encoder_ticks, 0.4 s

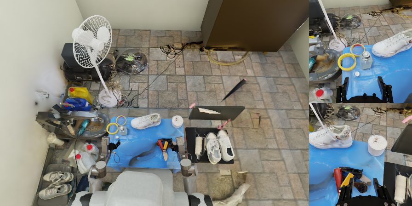R joints -32 12 -1 -120 2 38 6, 357 -216 176, 72 14 -68, 19 -98 0, 48. L joints 36 13 2 -120 -10 29 1, 366 240 194, 81 -11 -58, -12 -99 1, 70. Camera 70 -48 1410, 45 -1 -89, 1 -100 1
1681,2183,2034,688,2072,2480,2117,48,2460,2201,2067,677,1937,2383,2055,70

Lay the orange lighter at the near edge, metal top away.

1834,2198,1927,724,2035,2738,2130,47,2460,2201,2067,677,1937,2383,2055,70
